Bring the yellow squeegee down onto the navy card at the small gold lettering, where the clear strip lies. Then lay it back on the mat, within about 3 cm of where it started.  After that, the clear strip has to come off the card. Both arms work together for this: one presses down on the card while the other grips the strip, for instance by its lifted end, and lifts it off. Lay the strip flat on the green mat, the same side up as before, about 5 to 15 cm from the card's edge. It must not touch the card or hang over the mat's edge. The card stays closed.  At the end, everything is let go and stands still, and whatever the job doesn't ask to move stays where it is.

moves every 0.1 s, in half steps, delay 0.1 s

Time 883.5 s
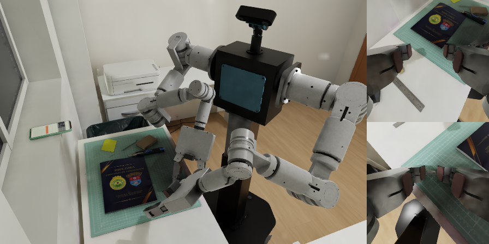C535 R499736456474579445411502546042e455677538 L475713421445574537558502582101e607667393 E500546

hold
hold
hold
hold
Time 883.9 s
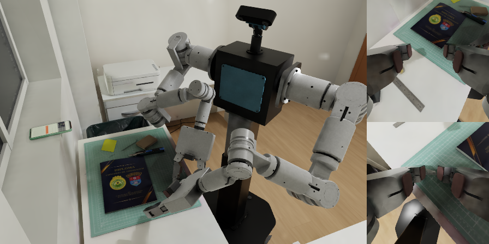C535 R499736456474579445411502546042e455677538 L475713421445574537558502582101e607667393 E500546

hold
hold
hold
hold
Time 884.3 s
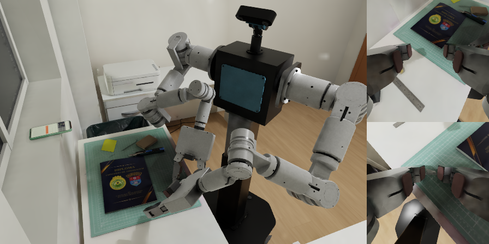C535 R499736456474579445411502546044e455677538 L475713421445574537558502582101e607667393 E500546

hold
hold
hold
hold
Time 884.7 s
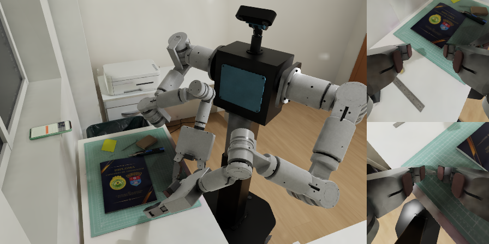C535 R499736456474579445411502546044e455677538 L475713421445574537558502582101e607667393 E500546

hold
hold
hold
hold
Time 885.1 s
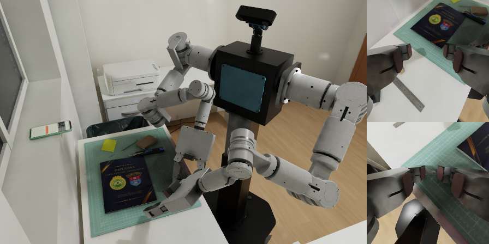C535 R499736456474579445411502546043e455677538 L475713421445574537558502582101e607667393 E500546

hold
hold
hold
hold
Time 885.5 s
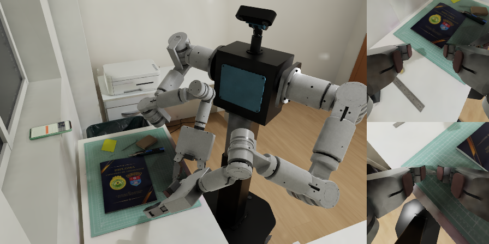C535 R499736456474579445411502546042e455677538 L475713421445574537558502582101e607667393 E500546

hold
hold
hold
hold
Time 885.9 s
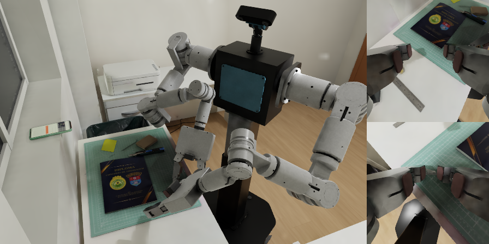C535 R499736456474579445411502546042e455677538 L475713421445574537558502582101e607667393 E500546

hold
hold
hold
hold
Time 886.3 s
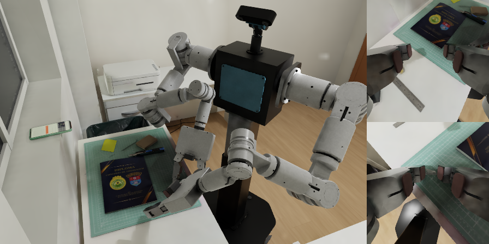C535 R499736456474579445411502546044e455677538 L475713421445574537558502582101e607667393 E500546

hold
hold
hold
hold
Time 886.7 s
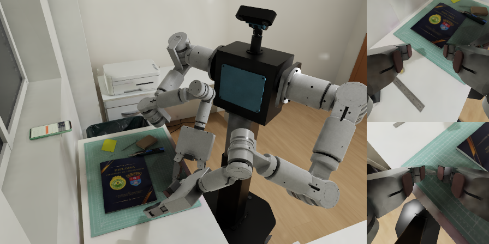C535 R499736456474579445411502546044e455677538 L475713421445574537558502582101e607667393 E500546

hold
hold
R501498501500500500516
R500498500500500500515
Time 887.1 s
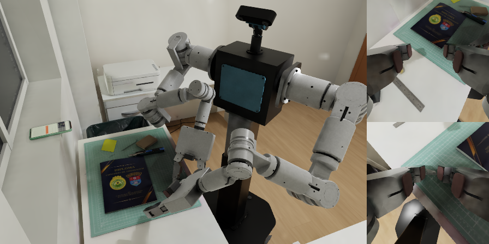C535 R499736456474579445411502546048e455677538 L475713421445574537558502582101e607667393 E500546

hold
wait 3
R500494500500500500508
R500486500500500500508
R501480499500500500516
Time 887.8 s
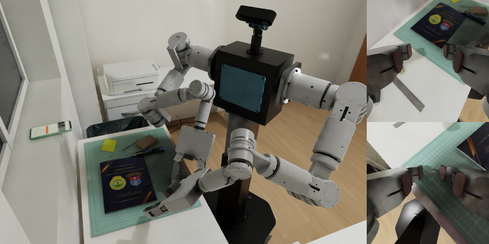C535 R499735456474579445411502546062e456676537 L475713421445574537558502582101e607667393 E500546

R501478499500500500512
R500480500
R500482500499500499515
R500484497500500500516
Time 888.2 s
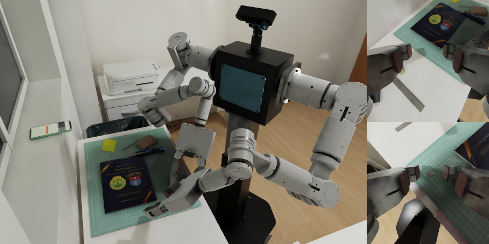C535 R499732456474579445411502546082e456675536 L475713421445574537558502582101e607667393 E500546

R500484497
R501484499
R500486500
R500488500
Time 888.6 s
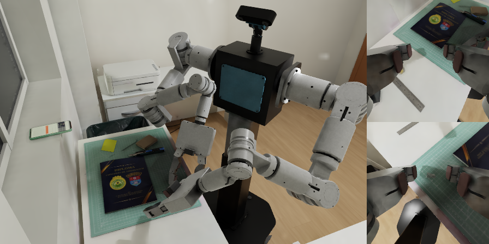C535 R499728456473580445411502546092e457673534 L475713421445574537558502582101e607667393 E500546

R500492500e505508503
R501494499499500499511e505510503
R501494499499500499512
R500492500
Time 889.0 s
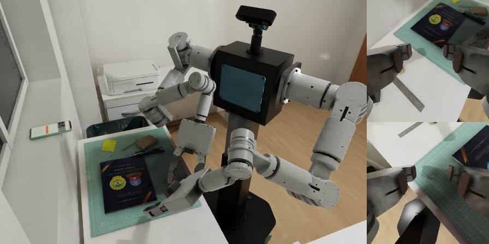C535 R499727456473579445411503546100e457673534 L475713421445574537558502582101e607667393 E500546

R500492500
R500492500
R500492500
R501494499
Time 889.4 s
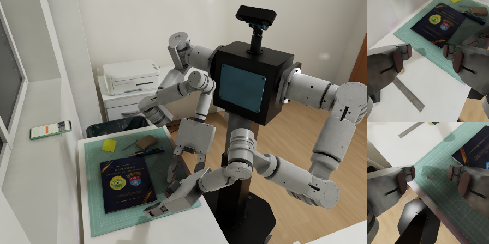C535 R499726456474579445412503547101e457673534 L475713421445574537558502582101e607667393 E500546

R501494499
R500494500
R500494500
R499494499
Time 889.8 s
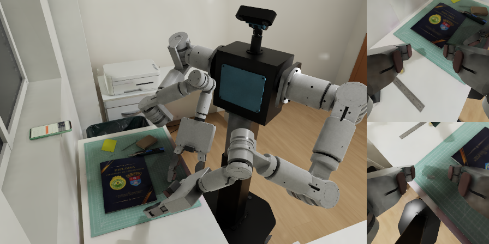C535 R499725456474579445412503547101e458673533 L475713421445574537558502582101e607667393 E500546

R500494500
R500494500
R501494499
R500494500e507506499
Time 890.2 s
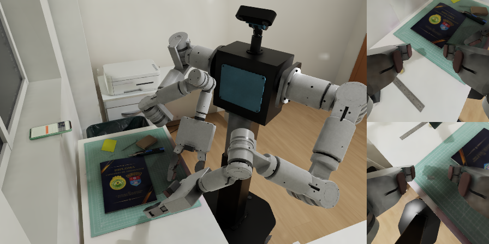C535 R499723456474579445412503546101e458672533 L475713421445574537558502582101e607667393 E500546

R500494500e507506499
hold
hold
hold
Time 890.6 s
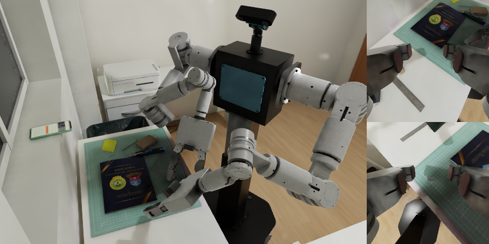C535 R499722456473579445412503547101e458672533 L475713421445574537558502582101e607667393 E500546

hold
hold
hold
hold
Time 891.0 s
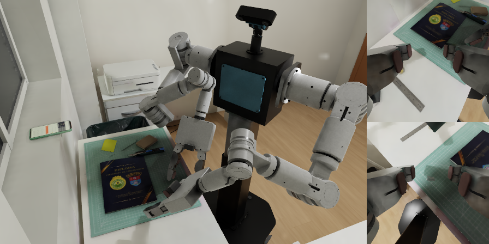C535 R499722456473579445412503546101e458672533 L475713421445574537558502582101e607667393 E500546

hold
hold
hold
hold
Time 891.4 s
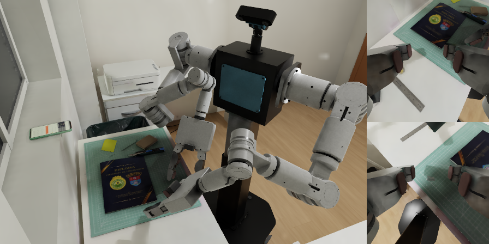C535 R499722456473579445412503546101e458672533 L475713421445574537558502582101e607667393 E500546

hold
hold
hold
hold
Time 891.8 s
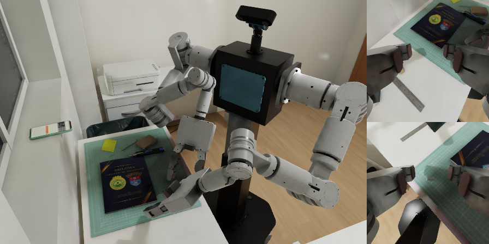C535 R499722456473579445411503546101e458672533 L475713421445574537558502582101e607667393 E500546

done
